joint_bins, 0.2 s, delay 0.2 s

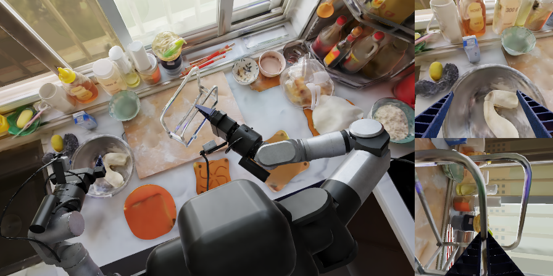R joints -37 -73 67 -137 42 48 -78, 430 -101 241, 84 52 -17, 16 7 98, 9. L joints -2 29 23 -125 48 74 101, 435 323 164, 77 -22 -60, -25 -97 2, 103. Camera 132 -9 1065, 22 -10 -97, -39 -92 0

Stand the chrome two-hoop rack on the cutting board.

129 150 132 127 127 154 113 0 128 128 128 128 128 128 128 255
